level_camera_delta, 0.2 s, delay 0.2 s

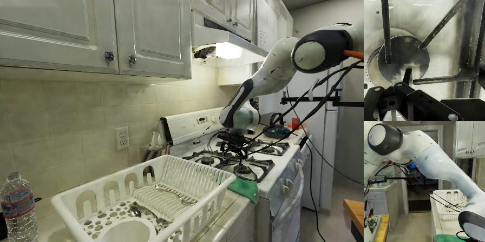R 266 377 920, -10 99 9, -75 -13 65, 89. Camera 385, 0 15 99, 100 3 0

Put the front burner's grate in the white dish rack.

R501499498500500500460
